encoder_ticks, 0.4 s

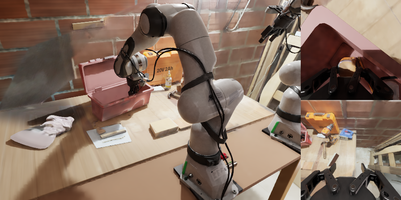R joints -9 -71 -14 -159 -5 116 -16, 298 -391 391, 48 1 -87, -1 -100 -1, 90. L joints 7 33 -6 -108 -1 143 135, 636 281 23, 1 -8 -100, -74 67 -6, 55. Camera -408 725 633, 78 -41 -48, -47 -88 0
1940,1237,1890,235,1993,3365,1864,90,2133,2428,1976,814,2036,3671,3581,55

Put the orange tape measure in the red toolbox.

1940,1237,1890,235,1993,3365,1864,90,2134,2423,1975,810,2035,3670,3581,14
